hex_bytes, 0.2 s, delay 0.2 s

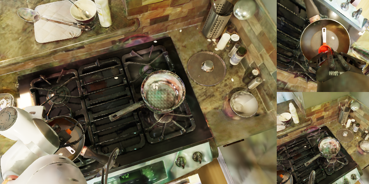R -340 939 154, 1 100 0, -68 0 -73, 7. Camera 1041, 0 93 36, 100 0 0

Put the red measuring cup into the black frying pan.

7FC7FA806800800800FFF
